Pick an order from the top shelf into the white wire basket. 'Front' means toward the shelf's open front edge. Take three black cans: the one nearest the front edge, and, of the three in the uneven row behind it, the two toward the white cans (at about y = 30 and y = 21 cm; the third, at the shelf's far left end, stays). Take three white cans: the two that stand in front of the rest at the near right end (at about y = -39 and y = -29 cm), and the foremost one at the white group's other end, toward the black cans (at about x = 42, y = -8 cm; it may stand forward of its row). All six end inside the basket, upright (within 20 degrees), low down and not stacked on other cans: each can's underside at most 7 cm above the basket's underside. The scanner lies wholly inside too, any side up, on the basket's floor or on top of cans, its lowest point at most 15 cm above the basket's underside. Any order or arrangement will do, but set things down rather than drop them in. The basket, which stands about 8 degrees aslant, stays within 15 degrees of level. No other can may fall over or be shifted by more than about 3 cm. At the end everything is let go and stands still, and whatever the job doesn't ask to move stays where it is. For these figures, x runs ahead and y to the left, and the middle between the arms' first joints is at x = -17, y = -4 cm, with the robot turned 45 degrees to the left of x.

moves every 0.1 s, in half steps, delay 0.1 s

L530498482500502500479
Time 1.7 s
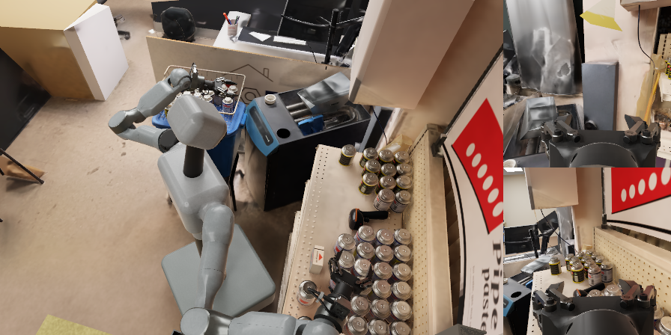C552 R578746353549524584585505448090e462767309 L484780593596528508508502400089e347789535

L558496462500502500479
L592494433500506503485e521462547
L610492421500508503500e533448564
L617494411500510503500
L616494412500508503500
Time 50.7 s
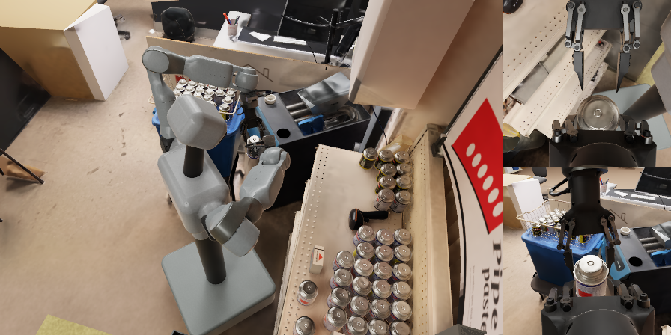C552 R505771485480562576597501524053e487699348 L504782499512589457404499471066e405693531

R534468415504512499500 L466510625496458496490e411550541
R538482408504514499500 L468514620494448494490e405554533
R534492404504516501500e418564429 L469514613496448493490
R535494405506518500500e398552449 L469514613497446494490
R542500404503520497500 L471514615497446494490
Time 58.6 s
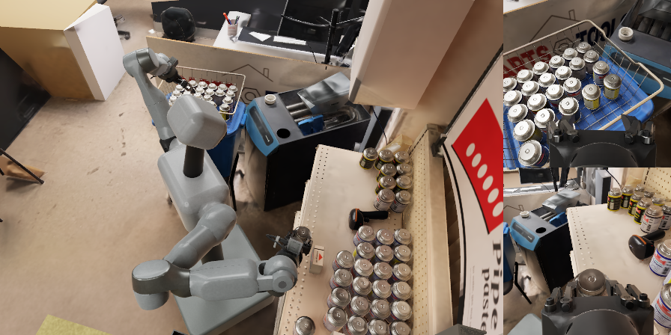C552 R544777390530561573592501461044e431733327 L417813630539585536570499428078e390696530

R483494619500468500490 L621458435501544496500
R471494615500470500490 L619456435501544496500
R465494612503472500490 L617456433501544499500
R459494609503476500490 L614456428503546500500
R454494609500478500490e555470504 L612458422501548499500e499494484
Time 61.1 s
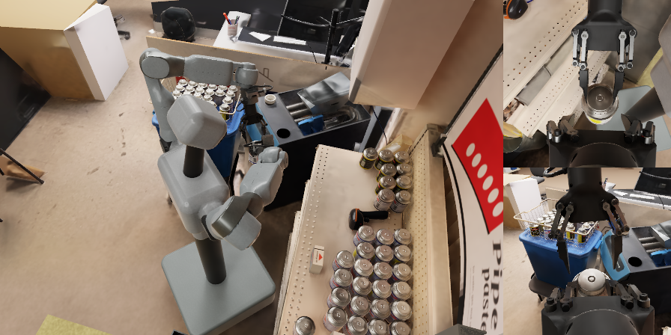C552 R504774490480561577597501524044e490695353 L505778495512589456404499473078e409686516

R500494503 L504520473e507506521
L500506489
hold
hold
hold
L500500500501500499460
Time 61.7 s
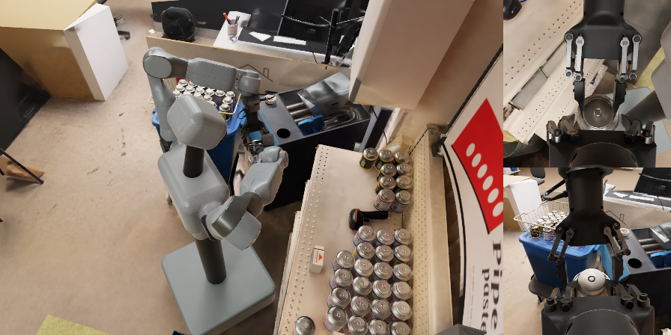C552 R504773490480561577597501524044e490695353 L506781490511589456404498473078e412686518

L500500500501500499460
L499500499500502500460
L500500500499502499460
L500500500499500499460
L500500500500500500460
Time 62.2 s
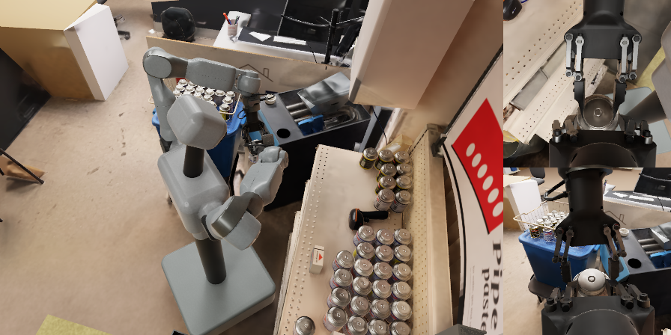C552 R504773490481561577597501524044e490695353 L506781490511589456404499474066e411686518

hold
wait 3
R499500501500500500514
R499500501500500500509
R500500500500500500507
R501508496
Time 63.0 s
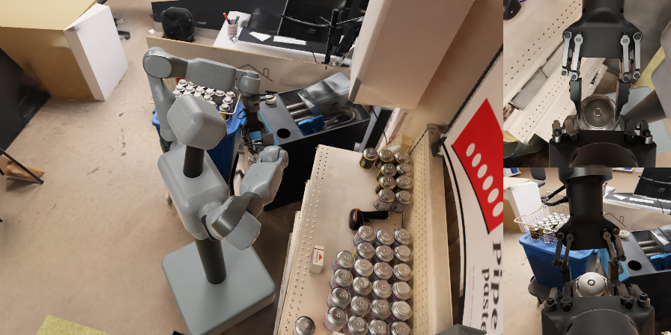C552 R504772491480560578597501524052e490695353 L506782490511589456404499474066e411686518

R501508496
R500508497
R506488475 L492498531
R514470452 L483500562499496499490
R528456424503506500500 L475502599499482499490
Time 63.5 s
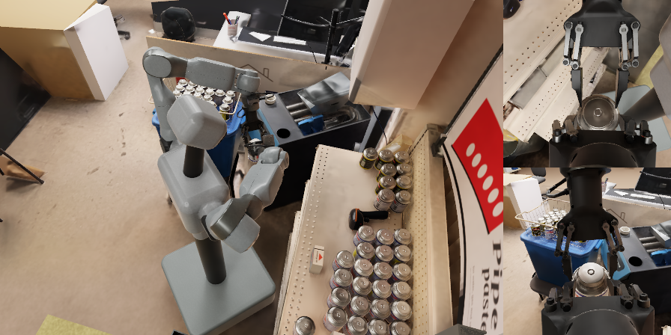C552 R504772487480562576597502524053e488698349 L505782494511589456404499474066e409687520

R539458401504512499500 L468504617497472497490
R542472390504518499500 L469510625497458494490e418538545
R544486388506520500500e405580414 L469514622497448494490e414542538
R544492385506520500500e385568439 L469514613494446494490
R551498381503524497500 L469514613494446494490
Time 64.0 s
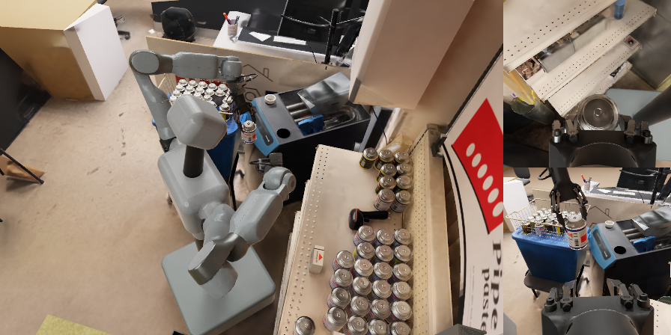C552 R514767460489562578599502512053e472714328 L498784525528588461418501443066e393694528

R552498382503524497500 L468514615497446494490
R549498383504522499500e383532502 L469514613497446494490
R553496381504524499500e384512523 L468514612494446494490e448530504
R559502375499528499500 L466516616494444494490e453528504
R555500377501526499500 L464516616497444494490
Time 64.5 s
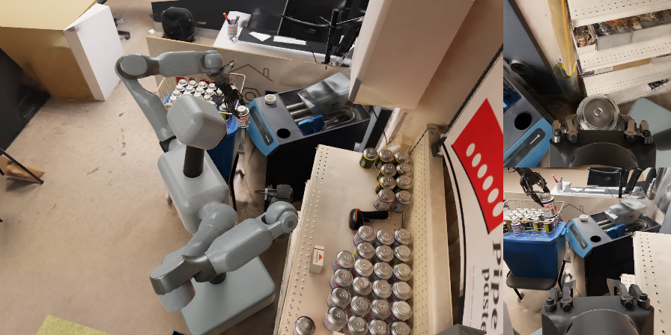C552 R525769430504561579600501494053e445725324 L490788556548585478456502410066e379700528

R552500377501524499500 L458518613499446496490
R548500375501526499500e445510521 L451520612497446497490
R544500374501526499500e451506521 L447522613497446497490
R534504370500528500500 L439526612497446497490e514482483
R528504370501528499500 L434528609497444500490e527474484
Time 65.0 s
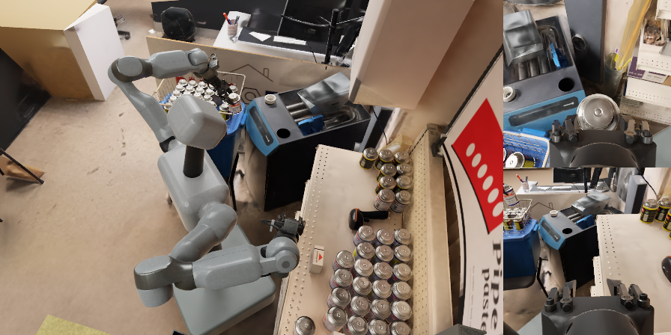C552 R536770399520561576596501474053e431729328 L478793586556583503505500400066e374703526

R521504368501528499500 L421534610499444504490
R514504367501528499500 L418536605497446503490
R505504367501530499500 L413540599496448504490e534484508
R500506367501532499500 L410540596496450504490e547480513
R491508367501532499500 L401542596499450507490
